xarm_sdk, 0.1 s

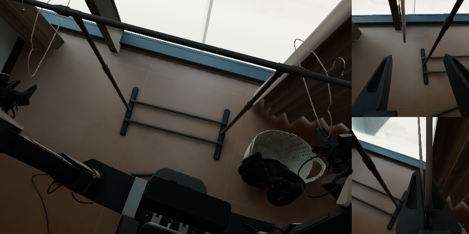R 438 -406 917, 83 43 -35, 46 -89 -1, 5. L 236 648 962, 82 4 -58, 5 -100 0, 62. Camera 100 31 1821, 23 8 -97, 33 -94 0
right.set_servo_cartesian([437.9, -405.8, 916.6, -177.8, -69.5, 25.3])
right.set_gripper_position(44)
left.set_servo_cartesian([236.3, 648.3, 961.7, -179.9, -54.8, 2.7])
left.set_gripper_position(567)

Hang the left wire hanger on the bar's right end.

right.set_servo_cartesian([440.1, -404.7, 927.4, -180.0, -70.0, 27.4])
right.set_gripper_position(0)
left.set_servo_cartesian([241.2, 654.1, 959.0, -179.9, -54.8, 3.1])
left.set_gripper_position(573)
